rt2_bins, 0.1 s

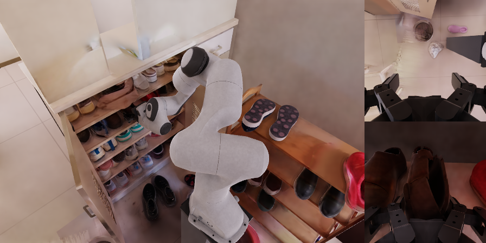R 693 -410 -88, 95 4 -31, 4 -100 0, 61. L 337 305 314, 1 -1 -100, -100 2 -1, 85. Camera -192 0 862, 49 -45 -75, -68 -74 0

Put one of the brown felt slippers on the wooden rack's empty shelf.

0 125 128 131 128 126 128 119 128 128 128 128 128 128 0
